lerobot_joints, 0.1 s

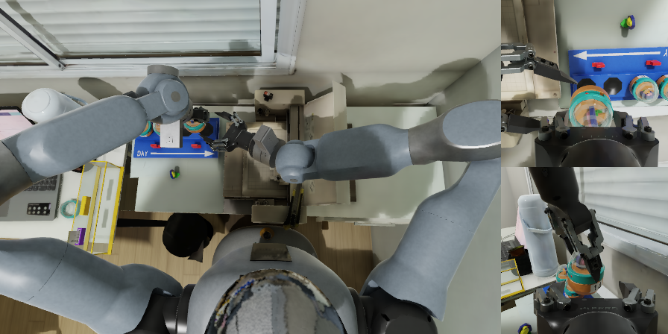R joints -137 -63 83 117 97 17 25, 448 171 227, 47 81 -35, 86 -51 -6, 79. L joints 93 54 -59 -113 7 -29 44, 465 215 228, 27 5 -96, 3 100 6, 64. Camera 145 9 1002, 22 5 -97, 1 -100 -5
{"right_j1.pos": -137.5, "right_j2.pos": -62.9, "right_j3.pos": 82.8, "right_j4.pos": 117.4, "right_j5.pos": 96.6, "right_j6.pos": 16.9, "right_j7.pos": 24.6, "right_grip.pos": 77, "left_j1.pos": 93.4, "left_j2.pos": 54.1, "left_j3.pos": -58.6, "left_j4.pos": -113.2, "left_j5.pos": 7.2, "left_j6.pos": -29.3, "left_j7.pos": 43.9, "left_grip.pos": 62}

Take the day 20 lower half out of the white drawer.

{"right_j1.pos": -133.2, "right_j2.pos": -59.3, "right_j3.pos": 81.8, "right_j4.pos": 121.0, "right_j5.pos": 96.7, "right_j6.pos": 14.4, "right_j7.pos": 24.0, "right_grip.pos": 78, "left_j1.pos": 93.5, "left_j2.pos": 52.6, "left_j3.pos": -58.2, "left_j4.pos": -113.4, "left_j5.pos": 9.0, "left_j6.pos": -30.1, "left_j7.pos": 42.8, "left_grip.pos": 22}
